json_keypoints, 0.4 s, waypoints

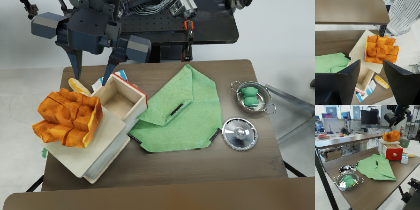R 552 -87 237, 53 -26 -81, -13 -97 23, 44. Camera 776 36 563, -45 0 -89, 0 100 0
{"arm": {"points": [489.1, -55.9, 334.4, 556.2, -56.6, 229.9, 548.2, -117.9, 244.5]}}

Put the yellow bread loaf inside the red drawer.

{"arm": {"points": [474.7, -56.7, 339.6, 531.3, -53.1, 228.9, 532.8, -115.6, 246.7]}}
